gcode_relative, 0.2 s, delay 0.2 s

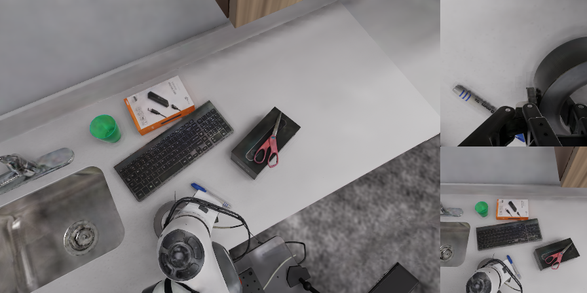R 370 -83 36, 20 -6 -98, 26 97 0, 25. Camera 302 -132 776, 28 -15 -95, -48 -88 0

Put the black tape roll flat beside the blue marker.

G91 G1 X-0.3 Y0.0 Z2.1 A0.0 B0.0 C0.0 S43.7
